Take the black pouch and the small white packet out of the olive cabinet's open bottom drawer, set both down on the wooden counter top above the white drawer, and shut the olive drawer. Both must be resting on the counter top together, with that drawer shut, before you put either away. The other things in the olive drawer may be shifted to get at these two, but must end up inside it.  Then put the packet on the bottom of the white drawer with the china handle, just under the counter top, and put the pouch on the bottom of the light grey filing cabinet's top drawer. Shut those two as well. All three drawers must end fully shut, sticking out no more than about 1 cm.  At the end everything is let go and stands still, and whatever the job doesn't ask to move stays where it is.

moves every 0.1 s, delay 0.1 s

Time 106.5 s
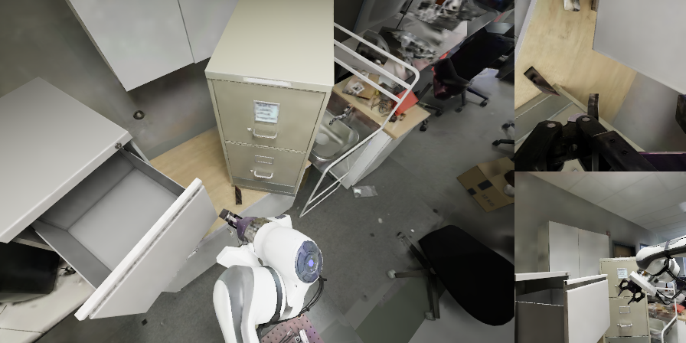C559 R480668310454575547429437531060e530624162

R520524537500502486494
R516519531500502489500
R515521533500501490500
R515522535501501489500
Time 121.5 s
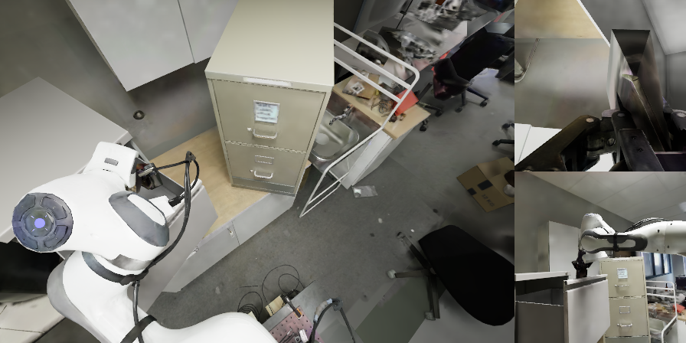C559 R420628325483577561412516455023e513625211

R473509467489492494490
R479506472491492495490
R479508471490490494490
R479511470489489494490
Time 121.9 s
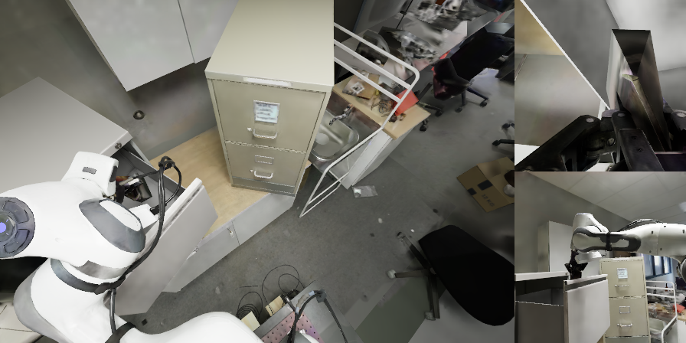C559 R411634317485583553415516449023e507628214

R477514466488488493490
R482509472490490494490
R482512472489488494490
R482516470488487494490
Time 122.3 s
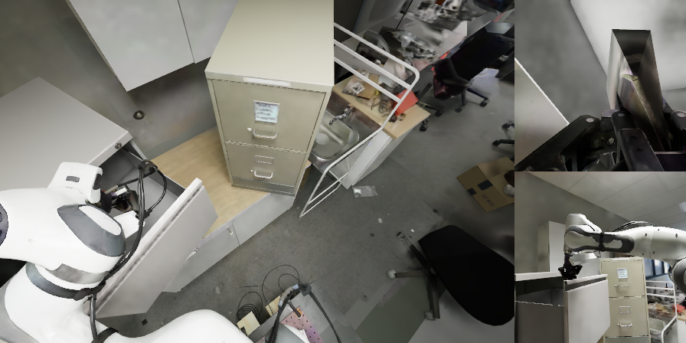C559 R404639310486588546419517443023e502631216

R480520467487485494490
R486513474490488496490
R487515474489487496490
R489519473488485495490
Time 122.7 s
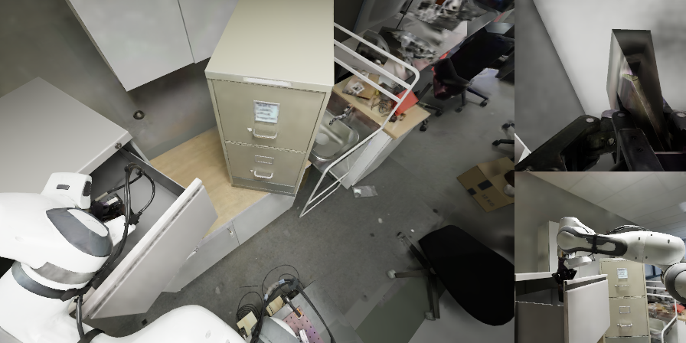C559 R398647304487592536425515435023e497634219

R490520472487484495490
R490525472487482495490
R490528473486481495490
R493524476487482496490
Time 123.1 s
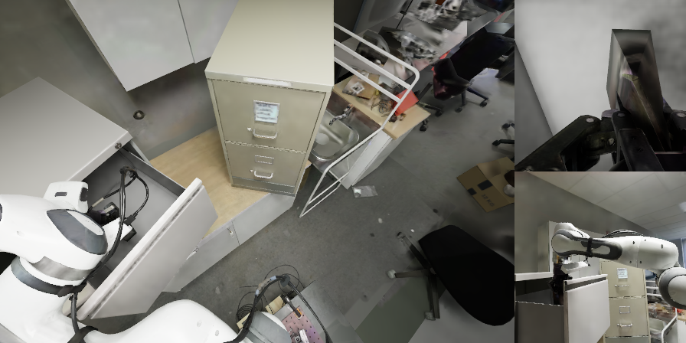C559 R393659297489597523437512424023e493638221

R496526479486481497490
R498529481484479497490
R501522483486481498490
R502524485486481499490
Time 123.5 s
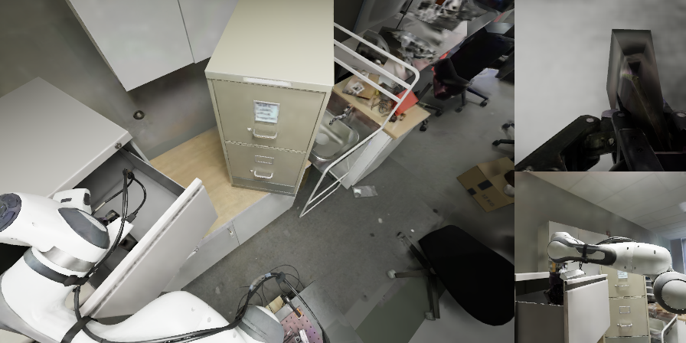C559 R390670294491599511449505414023e490641224

R502523485486481500490
R503519484487482500490
R505517485489485500490
R505513485491487500490
